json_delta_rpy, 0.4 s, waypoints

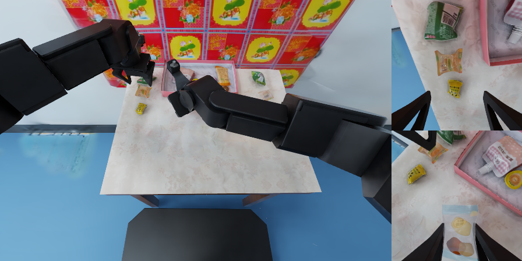R 567 66 83, 47 35 -81, 59 -81 -1, 37. L 646 205 92, 5 -4 -100, -15 -99 3, 70. Base. Camera 221 23 518, 49 -1 -87, 1 -100 2

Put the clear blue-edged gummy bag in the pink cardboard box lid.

{"right": {"position": {"x": 90.4, "y": -49.3, "z": 10.0}, "rotation": {"roll": -0.1, "pitch": -1.8, "yaw": -10.8}, "grip": 0.00}, "left": {"position": {"x": -12.0, "y": 5.9, "z": 22.0}, "rotation": {"roll": 1.8, "pitch": -1.9, "yaw": 0.0}, "grip": 0.80}}
